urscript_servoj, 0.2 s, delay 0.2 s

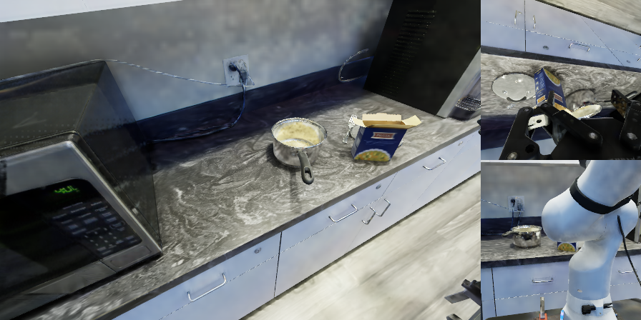R joints 13 -36 -43 -156 10 144 -50, 416 -138 197, 44 32 -84, -29 93 20, 87. Camera 325 463 469, 69 -29 -66, -45 -89 -8
servoj([0.2231, -0.6213, -0.7562, -2.7211, 0.1663, 2.5120, -0.8787])
rq_move(0)

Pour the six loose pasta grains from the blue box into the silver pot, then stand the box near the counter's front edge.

servoj([0.6122, -0.5129, -1.1769, -2.5964, 0.3282, 2.6365, -1.3181])
